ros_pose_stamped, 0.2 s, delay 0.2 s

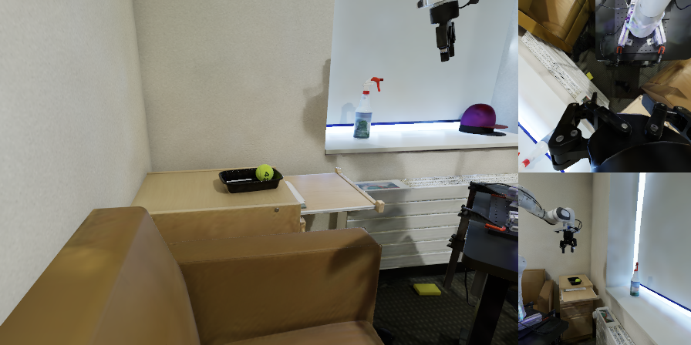R 341 -122 436, -24 -14 -96, 1 99 -15, 88. Camera 183 1073 424, 57 -75 -33, -80 -61 0
pose: {position: {x: 0.3406, y: -0.1224, z: 0.4356}, orientation: {x: -0.014, y: -0.990, z: 0.072, w: 0.118}}
gripper: {position: 0.0883}

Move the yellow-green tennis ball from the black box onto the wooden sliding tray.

pose: {position: {x: 0.4370, y: -0.0399, z: 0.3767}, orientation: {x: 0.024, y: -0.994, z: 0.099, w: 0.042}}
